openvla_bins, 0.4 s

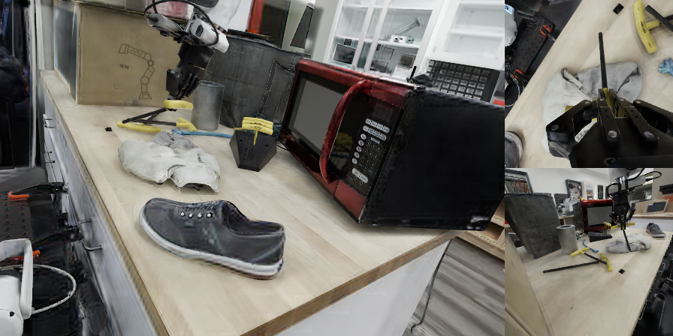R -201 -157 770, -48 83 26, 25 -16 96, 13. Camera 303, 18 -91 -37

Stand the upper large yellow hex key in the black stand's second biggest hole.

179 95 138 126 141 79 0
